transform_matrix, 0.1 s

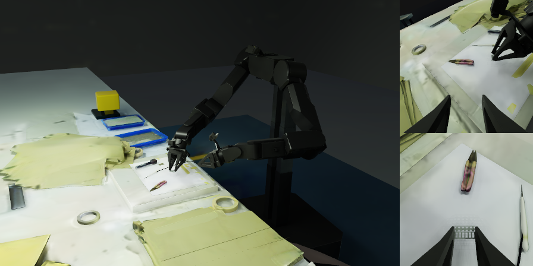R 568 156 67, 48 51 -72, 71 -70 -2, 26. L 485 314 149, 77 -48 -42, -60 -78 -20, 40. Camera 1006 1677 819, -33 -88 -34, -94 35 0
right matrix: 0.514 0.711 0.480 0.568 0.500 -0.703 0.506 0.156 0.697 -0.020 -0.716 0.067; gripper: 0.026
left matrix: 0.227 -0.598 0.769 0.485 -0.404 -0.776 -0.485 0.314 0.886 -0.201 -0.418 0.149; gripper: 0.040

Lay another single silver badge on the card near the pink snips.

right matrix: 0.509 0.703 0.497 0.579 0.498 -0.711 0.497 0.150 0.702 -0.006 -0.712 0.062; gripper: 0.020
left matrix: 0.227 -0.598 0.769 0.485 -0.405 -0.776 -0.484 0.314 0.886 -0.201 -0.418 0.149; gripper: 0.041
